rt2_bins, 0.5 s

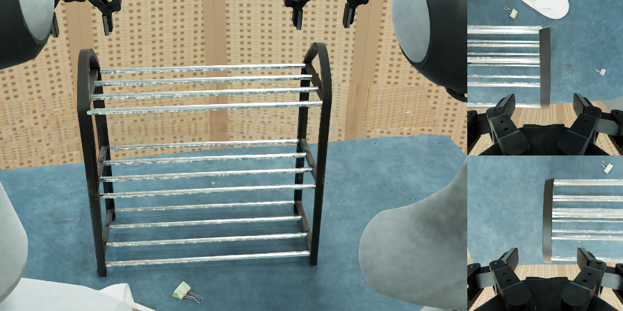R 477 -227 477, 19 -3 -98, 11 99 -1, 75. L 520 173 477, 19 -3 -98, 12 99 -1, 75. Camera -424 119 779, 84 -18 -51, -21 -98 0

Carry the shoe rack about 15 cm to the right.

0 129 127 128 128 128 128 30 128 128 128 128 128 128 30
